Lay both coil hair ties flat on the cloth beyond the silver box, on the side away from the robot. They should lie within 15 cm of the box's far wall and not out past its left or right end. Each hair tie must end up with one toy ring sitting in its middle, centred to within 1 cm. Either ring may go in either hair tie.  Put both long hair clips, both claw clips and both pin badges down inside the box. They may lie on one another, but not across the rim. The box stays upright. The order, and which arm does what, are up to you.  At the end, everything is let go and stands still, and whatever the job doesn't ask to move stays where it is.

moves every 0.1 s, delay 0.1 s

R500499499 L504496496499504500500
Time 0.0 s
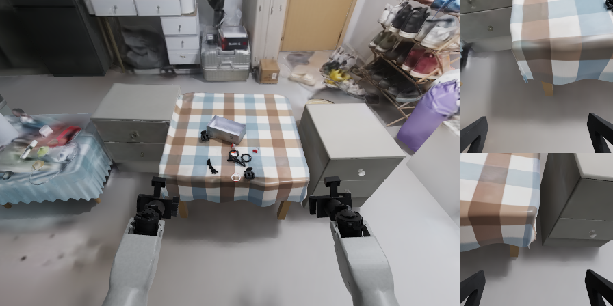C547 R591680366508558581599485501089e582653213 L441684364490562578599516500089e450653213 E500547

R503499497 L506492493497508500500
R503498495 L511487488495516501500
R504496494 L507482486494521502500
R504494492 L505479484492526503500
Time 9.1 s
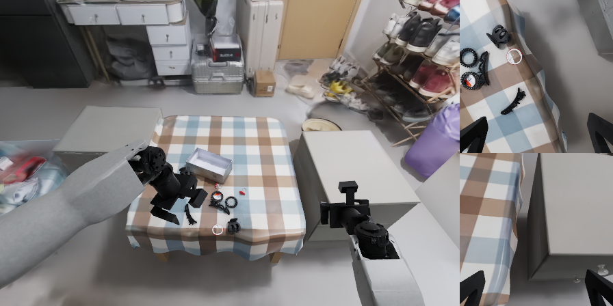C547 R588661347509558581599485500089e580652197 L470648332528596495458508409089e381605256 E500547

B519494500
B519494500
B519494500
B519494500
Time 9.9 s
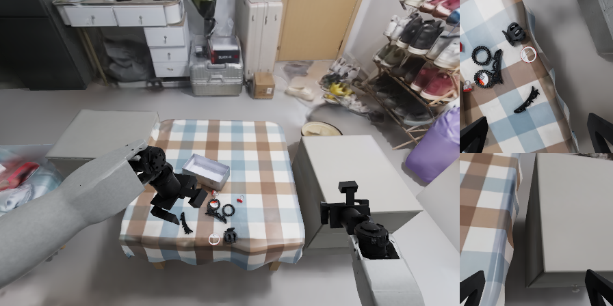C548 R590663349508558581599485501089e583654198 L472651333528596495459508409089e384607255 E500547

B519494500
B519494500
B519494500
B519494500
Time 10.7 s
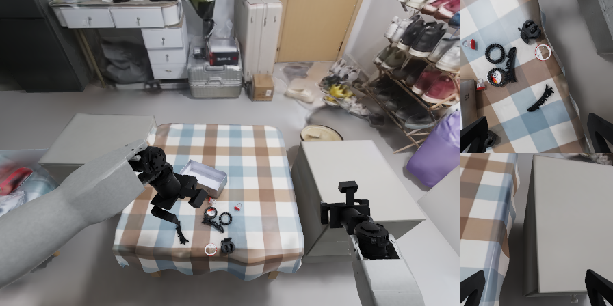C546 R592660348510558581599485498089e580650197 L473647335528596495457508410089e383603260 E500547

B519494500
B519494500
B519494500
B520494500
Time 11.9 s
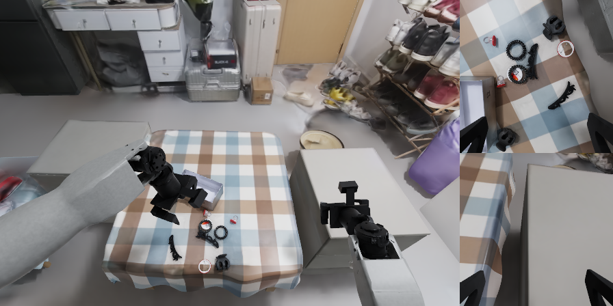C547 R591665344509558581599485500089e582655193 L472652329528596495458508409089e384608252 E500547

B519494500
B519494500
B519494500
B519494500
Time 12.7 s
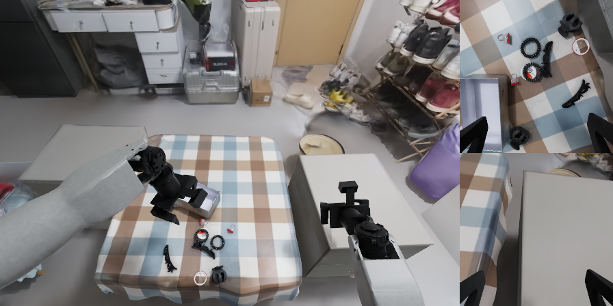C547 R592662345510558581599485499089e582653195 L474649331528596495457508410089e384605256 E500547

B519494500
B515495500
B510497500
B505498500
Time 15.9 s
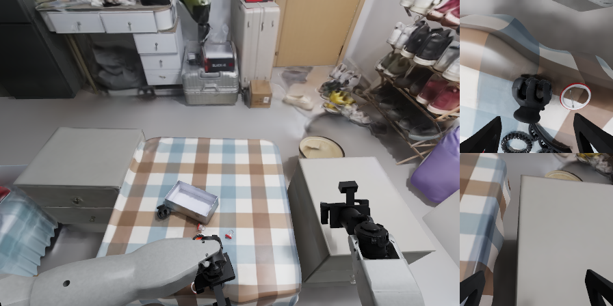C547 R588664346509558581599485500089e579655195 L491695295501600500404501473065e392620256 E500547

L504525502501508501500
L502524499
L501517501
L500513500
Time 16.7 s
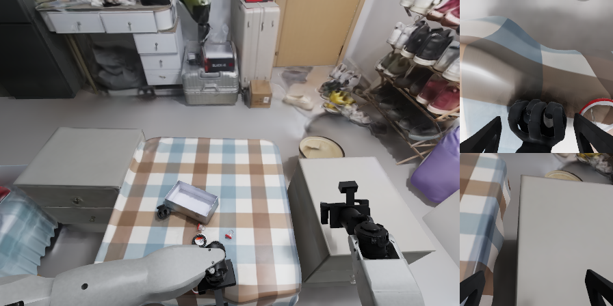C547 R588664346509558581599485500089e579655195 L492706296500600501402500479058e395622256 E500547

L501501499500500500460
L501500499500500499460
L501500499500500499460
L500501499500500500460
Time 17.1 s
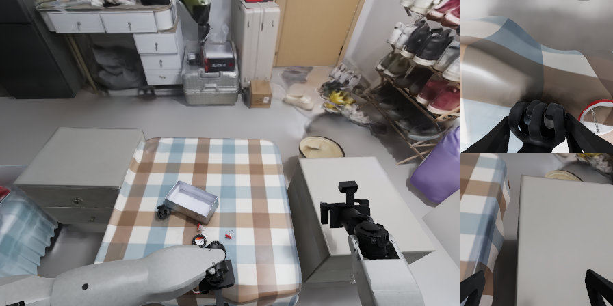C547 R588664346509558581599485500089e579655195 L492707296501600501402501479049e396622256 E500547

hold
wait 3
L500492499
L500484499
L500466503
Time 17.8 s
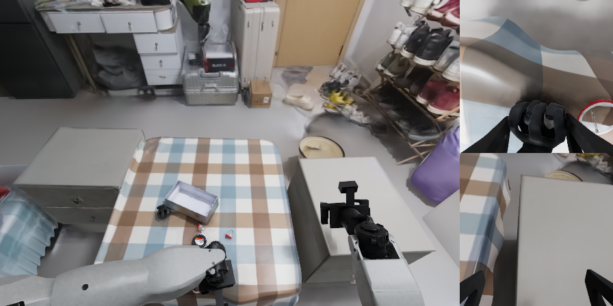C547 R588664346509558581599485500089e579655195 L492706295500600501402500480049e395622256 E500547

L499453509
L491450534502503499490
L486455552502507499490
L482471567502512500490
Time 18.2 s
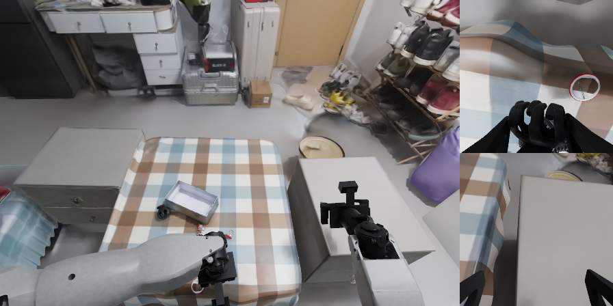C547 R588664346509558581599485500089e579655195 L493691299502600499401501484049e393617260 E500547

L479485574502515501490
L480493575501517501490
L482493574501518500490
L487491573501518499490
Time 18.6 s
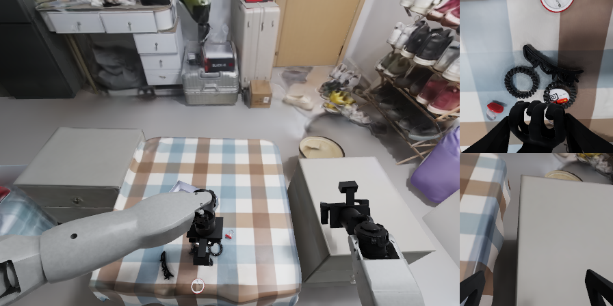C547 R588664346509558581599485500089e579655195 L483686329501600498401501510049e395609271 E500547

L485491573501518500490
L485493570501515501490
L486492567501512500490e517436557
L489495557501509500490e517433555
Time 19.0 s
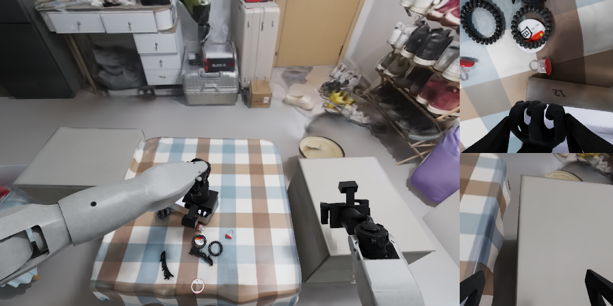C547 R588664346509558581599485500089e579655195 L478687349500600498404501529049e400603281 E500547

L487495561502508500490e521434553
L486496556503506501490e520449543
L486499547503504501490e518463532
L490499535503503501490e514478520
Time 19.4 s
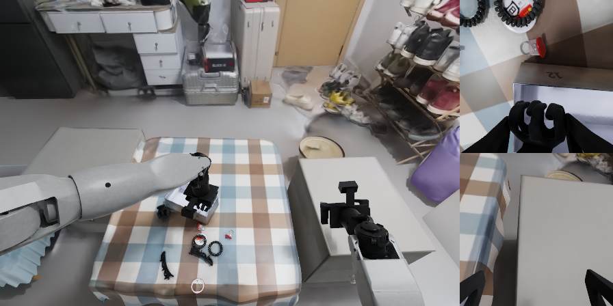C547 R588664346509558581599485500089e579655195 L477691359502600497406503535049e404593291 E500547

L496496522503501501490
L505496507
L503500500
L502499500
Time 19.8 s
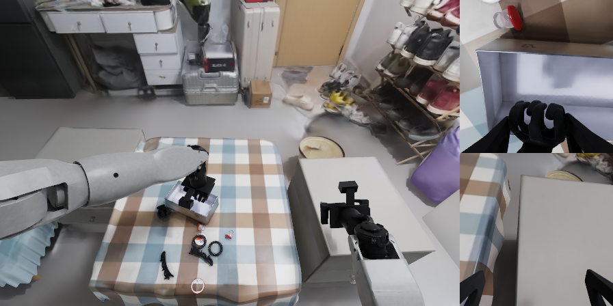C547 R588664346509558581599485500089e579655195 L475690365500600499407500536049e407589294 E500547

L502498501
L502498502
L501498502
L502499501
hold
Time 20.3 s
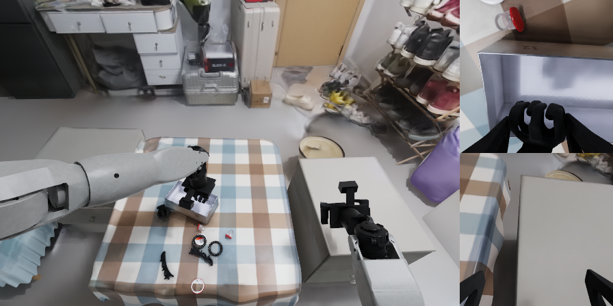C547 R588664346509558581599485500089e579655195 L475690365500600499407501536049e407589294 E500547

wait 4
L500507500
L500515500
L500524500
L500531497e510526493
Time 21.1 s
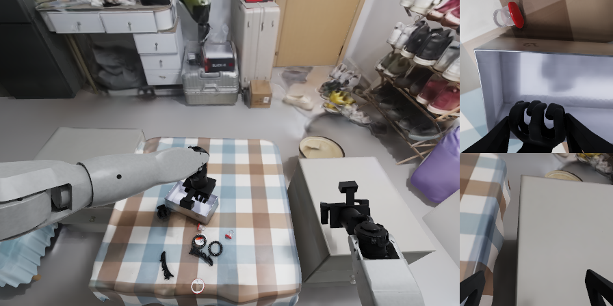C547 R588664346509558581599485500089e579655195 L476692365501600500407501536049e408591294 E500547

L500527496e509525492
L500523493
L499517494
L499510501
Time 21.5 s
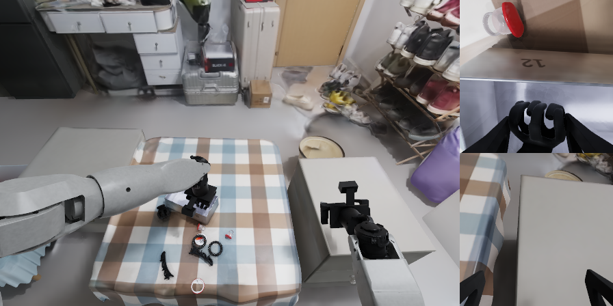C547 R588664346509558581599485500089e579655195 L475703364501600499407501536049e411598292 E500547

L500504502501500501514
L500502500501500501509
L500500500500500500508
hold
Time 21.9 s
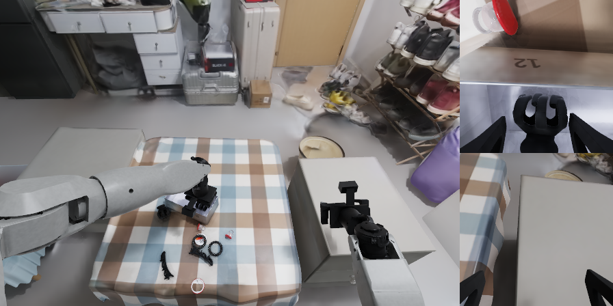C547 R588664346509558581599485500089e579655195 L475703365500600500407500536056e412599292 E500547

Le500504497
Le500504497
L499502499
L498502499
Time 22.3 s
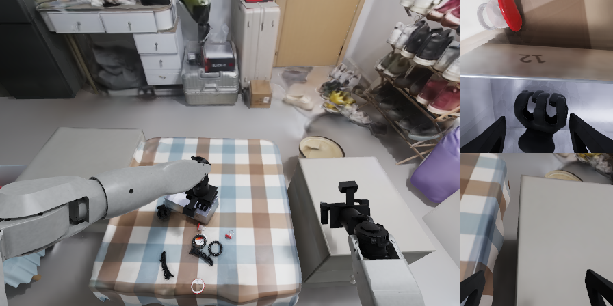C547 R588664346509558581599485500089e579655195 L476703365500600500407500536056e412599292 E500547

hold
hold
hold
hold
hold
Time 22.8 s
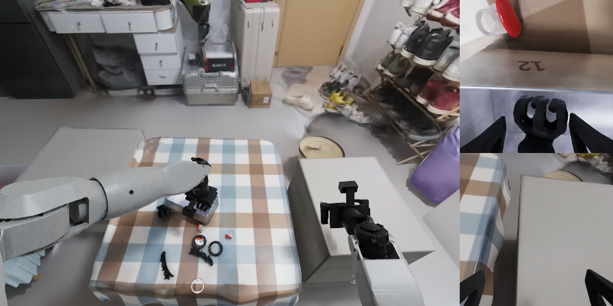C547 R588664346509558581599485500089e579655195 L476704365500600500407500536056e412598292 E500547

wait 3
L500490500
L500481500
L499462497500499500500
L493448497
L481461475502488500478
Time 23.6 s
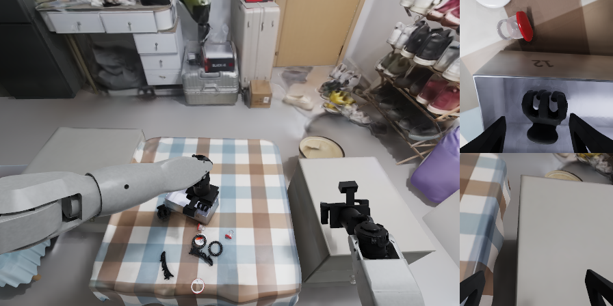C547 R588664346509558581599485500089e579655195 L477696362500600498407501536056e408595292 E500547

L468483453502478500478
L461503430499469499488e443512444
L456511419497464500500e444519434
L457510415498459500500e446516429
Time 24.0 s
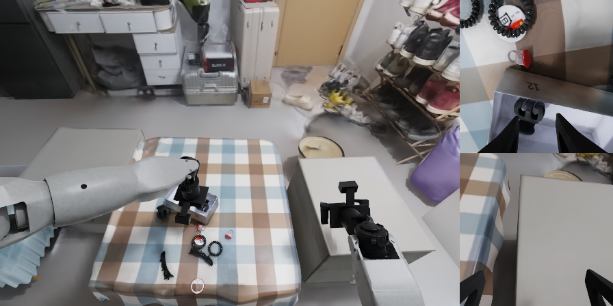C547 R588664346509558581599485500089e579655195 L468687347501600502400501506033e391591280 E500547

L456509410498456500500e447508427
L454509409498460501500e450500427
L454508411498463501500e453493429
L463515428498475501500e467494444
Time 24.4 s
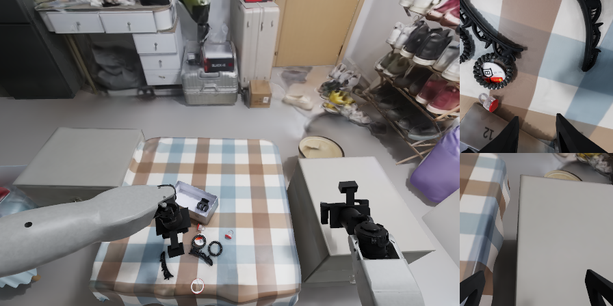C547 R588664346509558581599485500089e579655195 L456690323501600502407502464033e377594261 E500547

L471523445498485501500e479498460
L485523470498495500500
L496518492
L504509503
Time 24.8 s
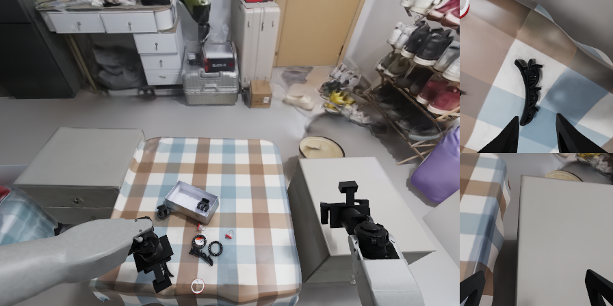C547 R588664346509558581599485500089e579655195 L446697308500600500413500451033e370593249 E500547

L503508502
L502505500
L500503499
hold
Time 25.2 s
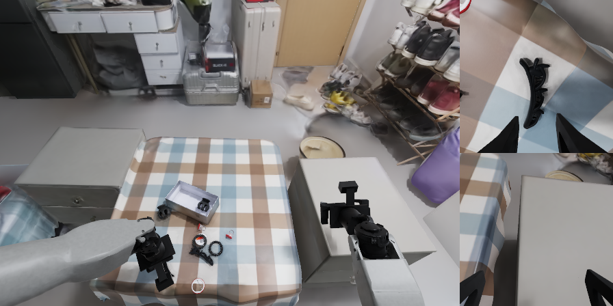C547 R588664346509558581599485500089e579655195 L448699309501600501412501452033e371595250 E500547

hold
L501507499
L501514499499501501500
L501520498
L502522498499502500500
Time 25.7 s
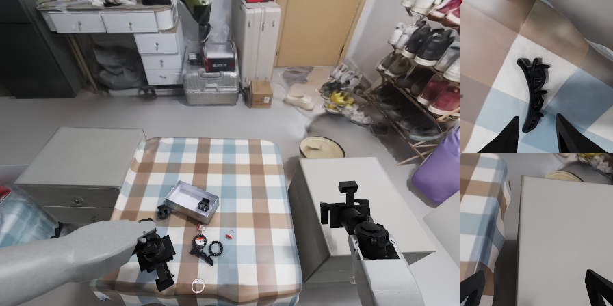C547 R588664346509558581599485500089e579655195 L447703309500600500412500452033e372596250 E500547

L501518498
L500513498
L500509498500501500500e503508496
L501507499e503508496
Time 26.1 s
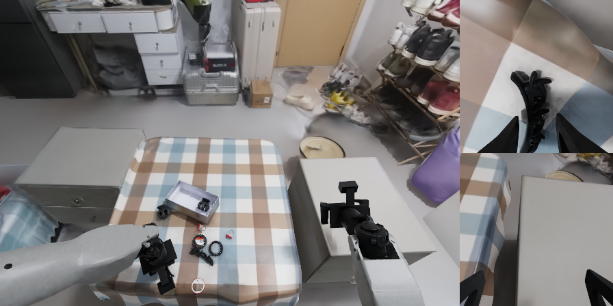C547 R588664346509558581599485500089e579655195 L447708309500600501411501454033e374599251 E500547

L501506497499501500467
L501504496499501500467
L501501499500500500481
L501501499500500500482
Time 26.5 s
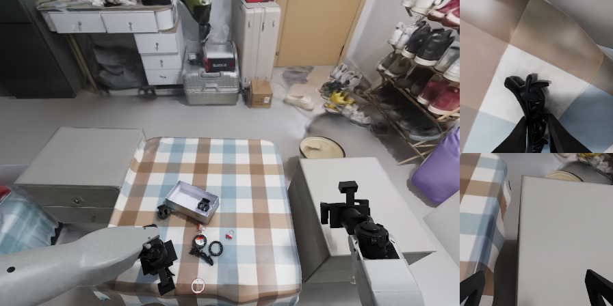C547 R588664346509558581599485500089e579655195 L447709309500600500411500454019e374600250 E500547

L501501499499500500482
hold
hold
hold
hold
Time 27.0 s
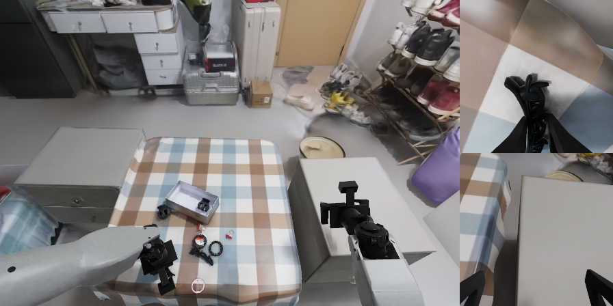C547 R588664346509558581599485500089e579655195 L448709309500600500411500454019e374600250 E500547

L500492499
L500483499
L500465503
L499450509
L501448535
